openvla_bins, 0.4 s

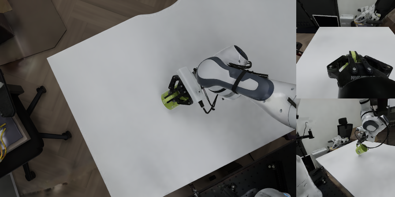R 85 1 1115, -66 45 60, -48 -87 12, 18. Camera 1249, 0 -10 -100

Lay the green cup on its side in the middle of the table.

165 108 132 99 79 134 1
